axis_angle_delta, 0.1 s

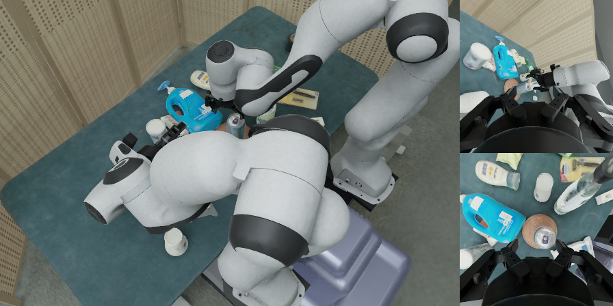R 396 -39 160, 6 -16 -99, -88 -47 2, 85. L 387 181 279, 26 -92 -29, -28 -36 89, 85. Camera -111 491 1121, 35 -38 -86, -72 -70 1

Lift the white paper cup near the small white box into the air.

right position: 2.3 -3.4 2.6; rotation: 0.09 0.14 0.99 11.6; gripper: 8.5
left position: 0.5 -0.8 -0.5; rotation: -0.71 0.35 0.62 14.8
